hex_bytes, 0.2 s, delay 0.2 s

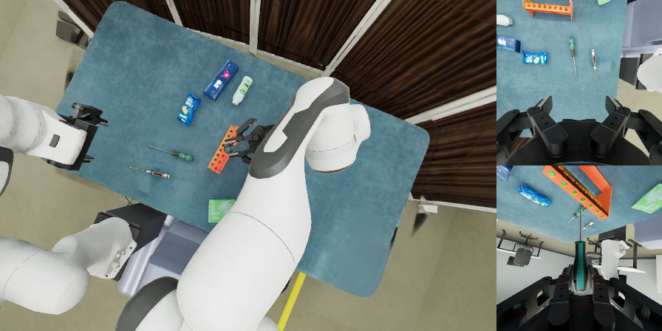R -36 628 79, -89 44 -12, 21 15 -97, 24. L -368 565 88, 1 100 3, -40 3 -92, 85. Camera 888, 1 100 5, 100 -1 0

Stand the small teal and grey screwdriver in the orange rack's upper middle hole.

81F7E383685B7B08ABFFC800800800800800800002
